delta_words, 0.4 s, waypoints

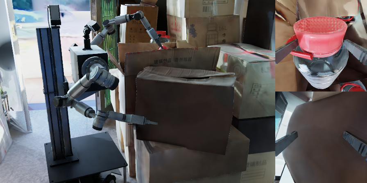R 77 699 1382, 86 37 36, -48 35 80, 92. L 189 397 2086, 55 83 -3, 9 -9 -99, 92. Camera 1395, 0 34 94, 100 0 0

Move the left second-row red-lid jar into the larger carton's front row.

R right 0 L right 3 down 2 ccw 1 close 1
